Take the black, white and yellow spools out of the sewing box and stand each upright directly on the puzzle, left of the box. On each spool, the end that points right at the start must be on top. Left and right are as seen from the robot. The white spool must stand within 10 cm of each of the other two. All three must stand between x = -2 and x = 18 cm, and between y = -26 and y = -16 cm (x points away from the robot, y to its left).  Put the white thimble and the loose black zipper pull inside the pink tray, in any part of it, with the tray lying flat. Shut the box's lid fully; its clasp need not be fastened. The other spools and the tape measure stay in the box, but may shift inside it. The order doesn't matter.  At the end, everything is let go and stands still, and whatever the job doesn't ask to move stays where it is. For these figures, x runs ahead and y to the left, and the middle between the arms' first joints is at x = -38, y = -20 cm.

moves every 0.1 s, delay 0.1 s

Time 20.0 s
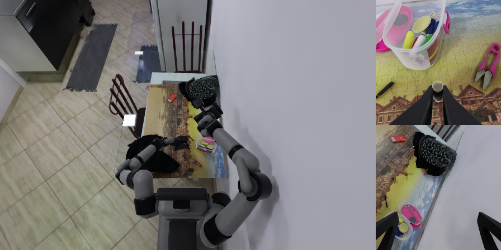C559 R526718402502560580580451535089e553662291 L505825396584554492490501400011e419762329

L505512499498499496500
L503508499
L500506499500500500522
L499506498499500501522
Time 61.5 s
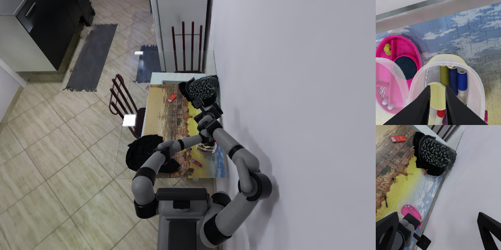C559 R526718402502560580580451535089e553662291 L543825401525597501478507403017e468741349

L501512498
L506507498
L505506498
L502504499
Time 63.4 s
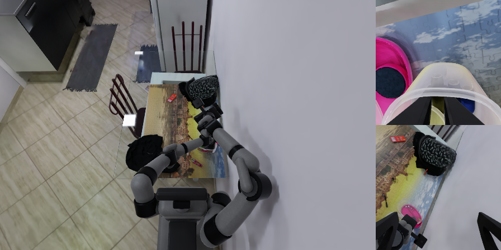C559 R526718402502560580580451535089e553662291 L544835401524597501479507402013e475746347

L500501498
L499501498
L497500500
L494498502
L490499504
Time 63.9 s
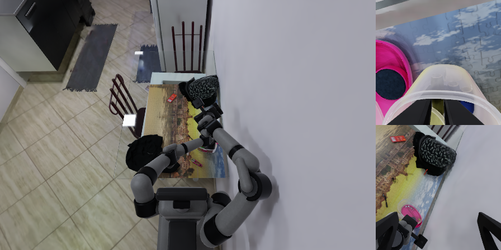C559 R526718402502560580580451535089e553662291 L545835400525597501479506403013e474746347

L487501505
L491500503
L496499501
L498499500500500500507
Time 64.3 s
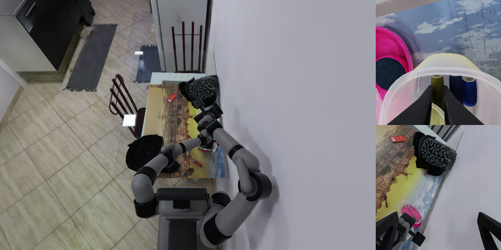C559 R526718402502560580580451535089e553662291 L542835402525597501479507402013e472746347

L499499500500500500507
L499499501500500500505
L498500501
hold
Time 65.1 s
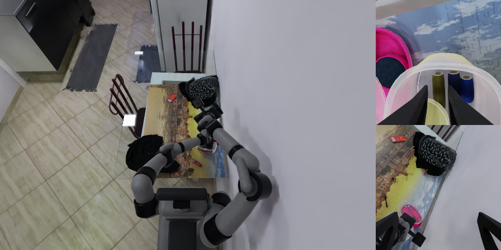C559 R526718402502560580580451535089e553662291 L542830401527596500479506402027e467745348

L498476498490502482500
L495489498491500484500
L496500495493500489500
L505506491496501493500
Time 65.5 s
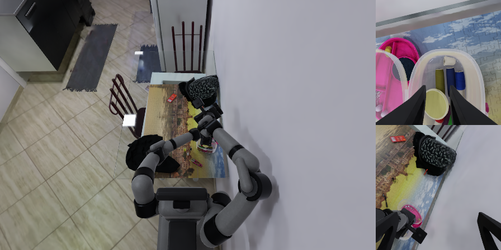C559 R526718402502560580580451535089e553662291 L541824400545589490478500402027e459745349

L509509491498501497500
L508507496
L508506497
L505504499
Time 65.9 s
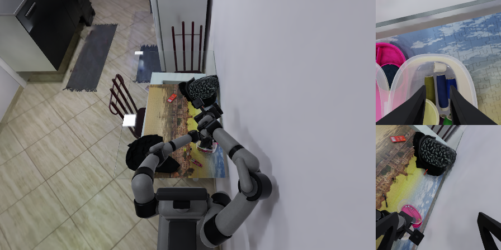C559 R526718402502560580580451535089e553662291 L543827397547587486477497403027e458748349

L503501500
L502500501
L502499501
L502499501
L502500501
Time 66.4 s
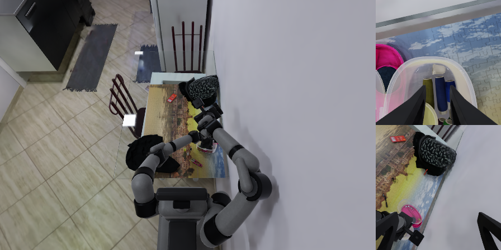C559 R526718402502560580580451535089e553662291 L543827397547587487477497403027e459748348

hold
L502499500
L502499501
hold
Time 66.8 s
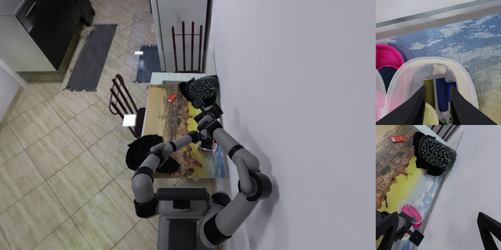C559 R526718402502560580580451535089e553662291 L544827397548587487477498403027e459749348

hold
hold
hold
L501504499499501501495
L504507498498502502495
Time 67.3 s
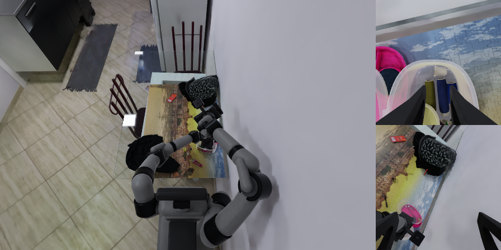C559 R526718402502560580580451535089e553662291 L544828398547587487477498403025e461748348

L507508496497503503500
L509507495497503503500
L507503496498502501500
L504500497
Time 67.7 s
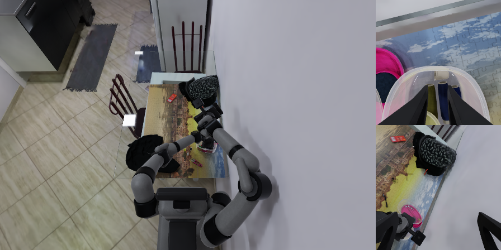C559 R526718402502560580580451535089e553662291 L546831397544588484474495403022e465748348

hold
hold
hold
hold
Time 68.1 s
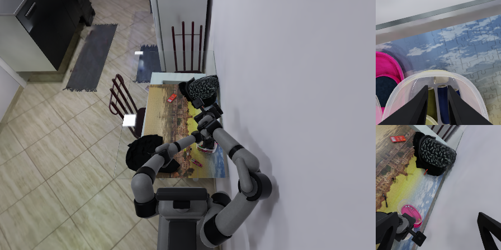C559 R526718402502560580580451535089e553662291 L546831397544588484474495403022e466748348

hold
hold
L501502499
L502504498
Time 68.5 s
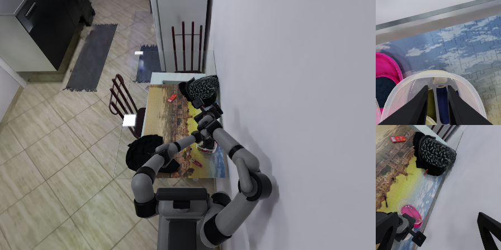C559 R526718402502560580580451535089e553662291 L546831397544588483474495404022e466748348

L503505498500501499500
L503505498
L501503499
hold
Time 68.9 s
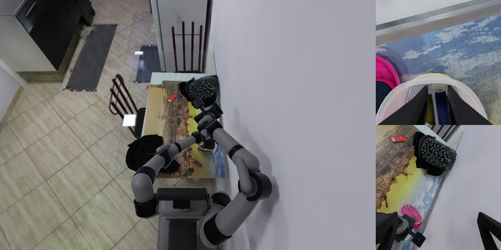C559 R526718402502560580580451535089e553662291 L547833396544588482473494404022e467749348

hold
hold
L502502500
L503505500
L503506499
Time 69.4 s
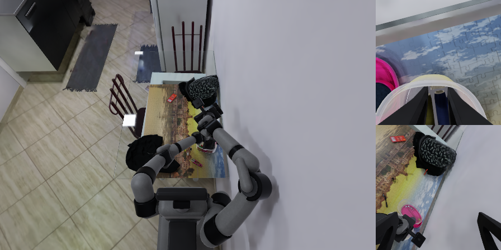C559 R526718402502560580580451535089e553662291 L548833396544588483473495404022e468749347

L502506498
L500505498
L499504499
L498503500500499500495
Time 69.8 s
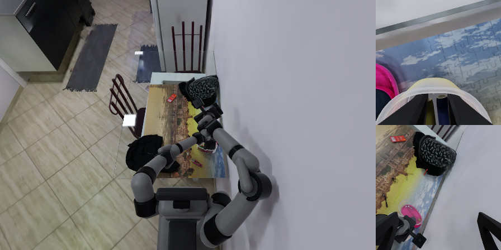C559 R526718402502560580580451535089e553662291 L549834396545588482472495404022e469750347

L498503499500499500495
L499503500500499500495
hold
hold
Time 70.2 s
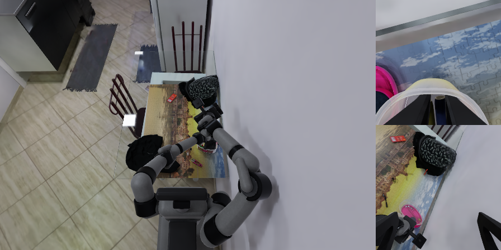C559 R526718402502560580580451535089e553662291 L549834395545588483473495404015e470750347

L497502500
L499501500
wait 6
L500500501501500499500
L501500502502499499500
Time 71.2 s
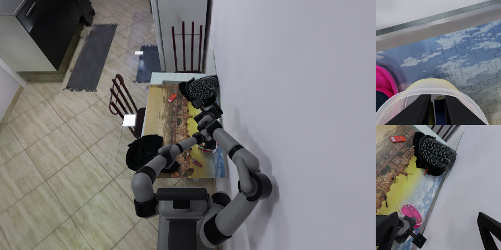C559 R526718402502560580580451535089e553662291 L549834396545588483473496404015e469750347

hold
L500500502502499499500
hold
L500500501501500499500
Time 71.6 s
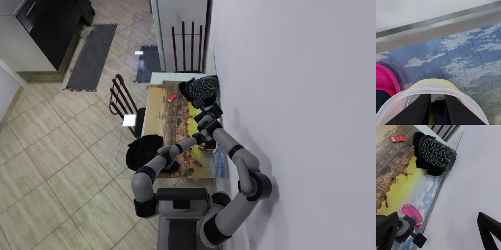C559 R526718402502560580580451535089e553662291 L550834397547587486475498403015e468751347

L500500501501500499500
L500500502502499499500
L500500502
hold
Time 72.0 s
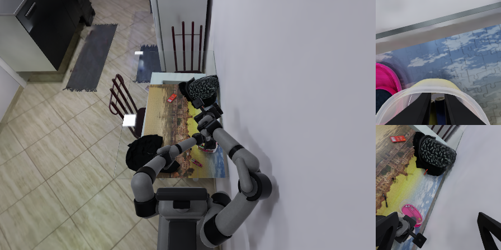C559 R526718402502560580580451535089e553662291 L550834397548587488476500403015e468751347

hold
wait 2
L500500500501500499506
L500500500501500499506
hold
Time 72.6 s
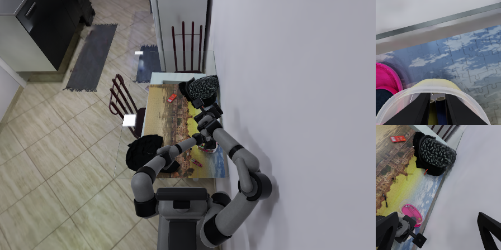C559 R526718402502560580580451535089e553662291 L550834397548587489476501403020e467751347

hold
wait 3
L500501499499501500500
L501501499
L501501500499501499500
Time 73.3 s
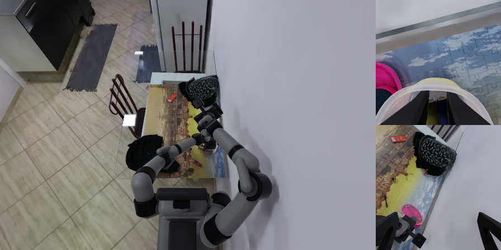C559 R526718402502560580580451535089e553662291 L550834397549587489475501403020e467751347

L499502499
L499503498498501500500
L501501498
L499502498
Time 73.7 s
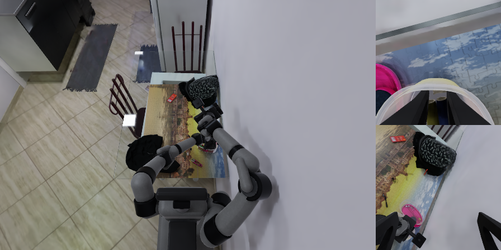C559 R526718402502560580580451535089e553662291 L550834397549586487475500403020e468751347

hold
hold
L500497499
L498495500
L497491500499502500500
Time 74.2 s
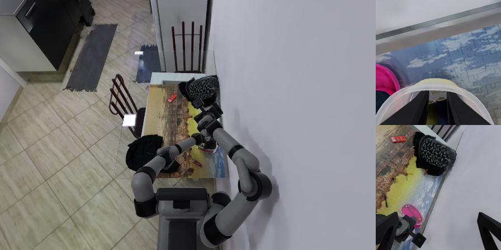C559 R526718402502560580580451535089e553662291 L550834396549586486474499403020e467751347

L494490500
L497493502
L501497503
L503499502
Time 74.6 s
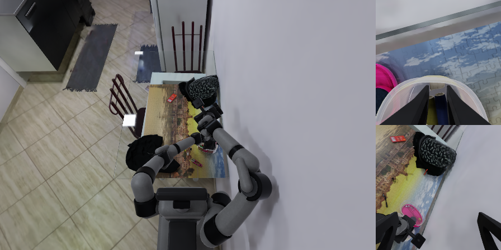C559 R526718402502560580580451535089e553662291 L548833396549586484473498404020e466751347

L504499502
L504499502
L504500501
L504499501
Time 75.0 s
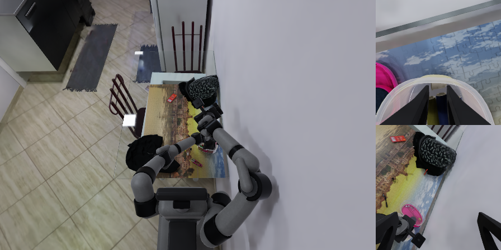C559 R526718402502560580580451535089e553662291 L549834396548586485473498404020e467751347

L502498501
L502497501
L502497501
L501497501
L501498501
L501498501
L501498501
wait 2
L501501499
L502502499
L502502499500499500500
L503502499500498501500
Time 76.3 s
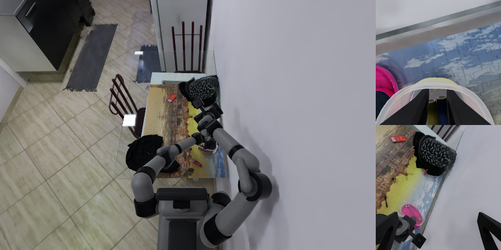C559 R526718402502560580580451535089e553662291 L550834396548586485473498404020e468751347

L502502498
L502500499
hold
hold
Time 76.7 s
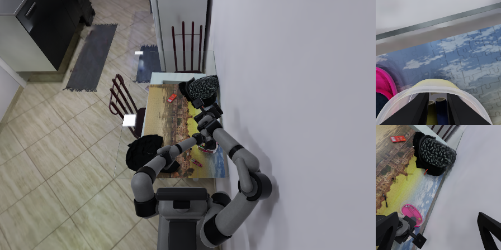C559 R526718402502560580580451535089e553662291 L550834396548586485474497403020e468751347

L501501500
L501502500
L501502499
L502502498
hold
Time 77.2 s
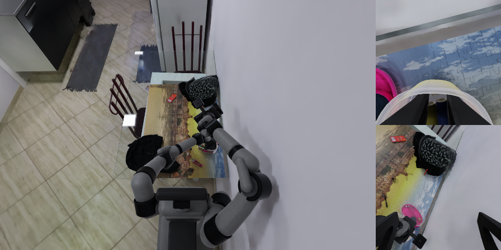C559 R526718402502560580580451535089e553662291 L551834396548586485475498403020e468751347

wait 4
L500502499
L500502500
hold
hold
hold
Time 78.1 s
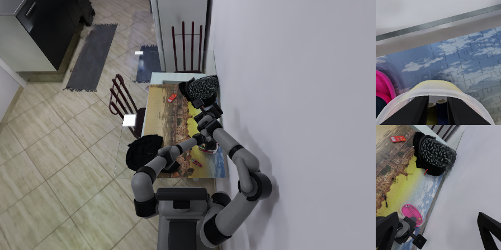C559 R526718402502560580580451535089e553662291 L551835395548586485475498403020e469752346

hold
L499501500500500500495
L499501500500500500495
L500500500500500500495
hold
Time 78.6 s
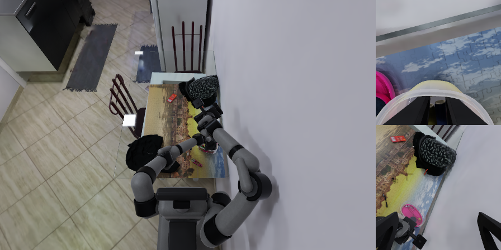C559 R526718402502560580580451535089e553662291 L551835395548586485474498403017e469752346

hold
hold
L499500500500500500509
hold
hold
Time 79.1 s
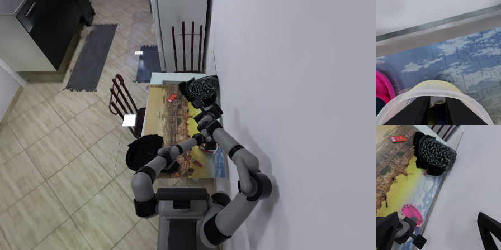C559 R526718402502560580580451535089e553662291 L551835395548586485474498403017e468752346

hold
L498495500
L496491500
L492488501
L488485504
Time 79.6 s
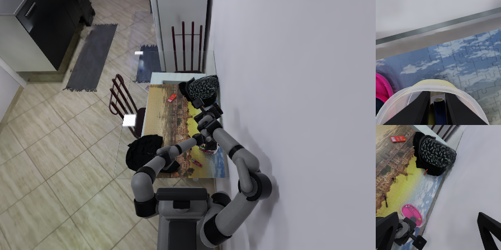C559 R526718402502560580580451535089e553662291 L551832395549586485474498403017e465751347

L481473506
L474464507
L474465508
L476472507
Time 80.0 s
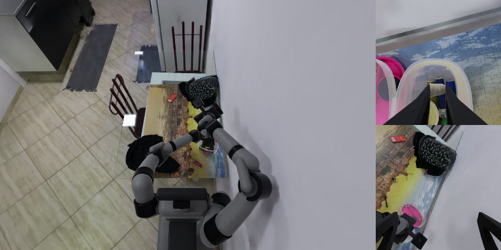C559 R526718402502560580580451535089e553662291 L544819397550586486475499403017e456747349

L486486503
L494496501
L498500499
L498500498
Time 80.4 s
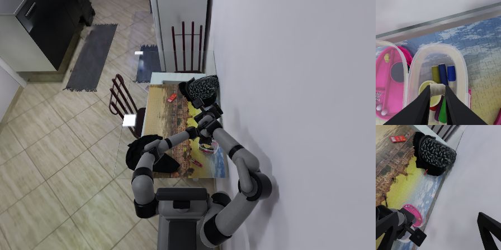C559 R526718402502560580580451535089e553662291 L541815398549586487474499403017e452744350

L498500498
L498501499
hold
hold
hold
